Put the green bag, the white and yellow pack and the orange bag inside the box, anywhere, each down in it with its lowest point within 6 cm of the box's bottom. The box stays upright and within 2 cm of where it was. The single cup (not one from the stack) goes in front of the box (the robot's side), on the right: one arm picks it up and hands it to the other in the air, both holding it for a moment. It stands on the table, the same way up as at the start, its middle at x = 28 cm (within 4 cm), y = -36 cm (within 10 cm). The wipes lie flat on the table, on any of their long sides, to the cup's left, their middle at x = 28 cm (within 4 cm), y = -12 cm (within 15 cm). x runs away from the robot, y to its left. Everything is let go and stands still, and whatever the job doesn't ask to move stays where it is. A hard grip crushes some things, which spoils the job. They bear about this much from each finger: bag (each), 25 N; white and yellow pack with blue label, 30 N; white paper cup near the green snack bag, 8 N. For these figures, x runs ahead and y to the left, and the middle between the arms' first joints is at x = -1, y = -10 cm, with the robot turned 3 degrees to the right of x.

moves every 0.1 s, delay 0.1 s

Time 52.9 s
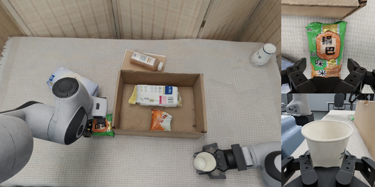C565 R556712269404528490489499599055e631639170 L451703310500600499498499400085e434557232

R503501500 L501498498
R503501500 L501498498
R503501500 L500498498
R503501500 L500498498
R503501500 L500498498
R503501500 L499498498
R503501500 L499498498
R503501500 L499498498
R503501500 L500498498
R503501500 L500499498
R503501500 L500499498
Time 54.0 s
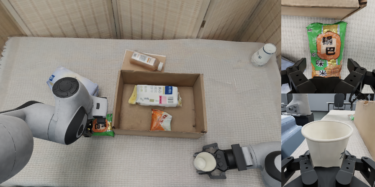C565 R556712269404528490489499599055e631639170 L451702310500600500498500400085e434557232

R503501500 L500500497
R503501500 L500500498
R503501500 L500500498
R503501500
